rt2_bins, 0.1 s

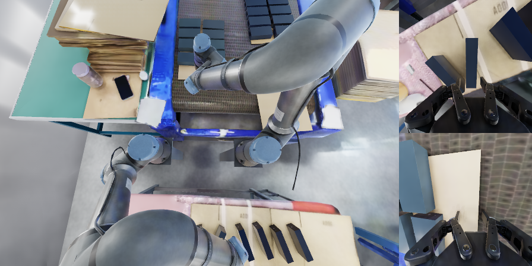R 505 24 143, 18 0 -98, -98 -1 -18, 59. L -542 -79 108, 0 0 -100, -41 -91 0, 54. Camera -57 19 911, 22 1 -98, 3 -100 0

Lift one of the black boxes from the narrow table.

0 128 128 128 128 128 128 109 128 128 122 128 128 128 99
